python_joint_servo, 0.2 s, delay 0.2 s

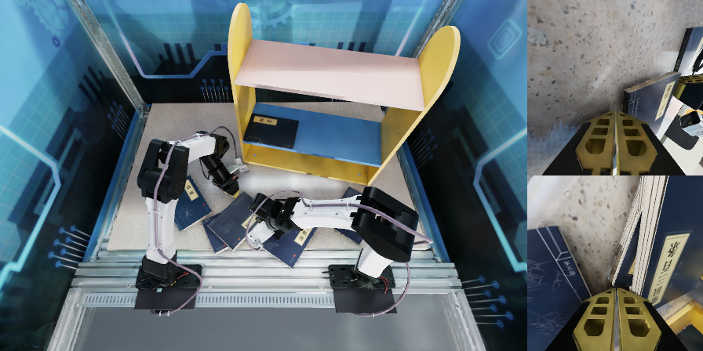R joints 62 98 50 -22 6 -76, 176 -7 12, 24 24 -94, 64 69 34, 0. L joints -18 127 85 -67 34 31, 286 115 15, -43 -43 -79, -55 -57 61, 0. Camera -113 1 849, 50 0 -86, 0 -100 -1
right.servo_j([1.089, 1.717, 0.870, -0.385, 0.107, -1.321])
right.gripper.move(0.000)
left.servo_j([-0.314, 2.211, 1.489, -1.172, 0.590, 0.539])
left.gripper.move(0.000)

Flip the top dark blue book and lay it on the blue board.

right.servo_j([1.081, 1.735, 0.861, -0.350, 0.106, -1.320])
left.servo_j([-0.317, 2.214, 1.465, -1.138, 0.600, 0.522])
